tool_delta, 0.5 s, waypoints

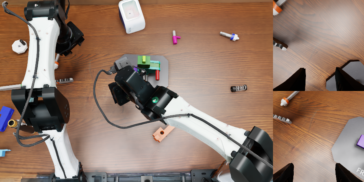R -64 740 268, -48 73 49, 83 20 52, 51. L -224 736 407, 5 99 13, 72 -13 68, 37. Camera 896, 0 95 31, 100 0 0

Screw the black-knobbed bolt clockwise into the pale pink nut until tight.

R495509534482512472501 L548423531499491466499
